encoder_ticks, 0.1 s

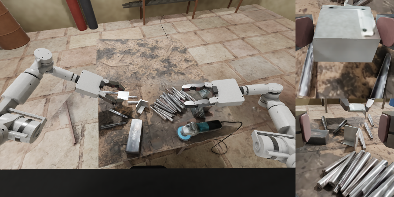R joints 135 -72 93 35 -94 101 -104, 516 -217 214, 5 98 -21, 100 -5 0, 101. L joints -128 -73 111 -62 -82 85 78, 593 170 119, 0 -83 -55, -100 -1 1, 63. Torso joints 362. Base. Camera 65 2 812, 59 0 -81, -1 -100 0
3579,1224,3107,2442,976,3198,867,101,586,1216,3315,1340,1120,3013,2933,63,362,0,0,2048

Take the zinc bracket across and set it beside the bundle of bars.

3579,1224,3107,2442,976,3198,867,101,576,1229,3311,1381,1133,3011,2971,31,362,0,0,2048
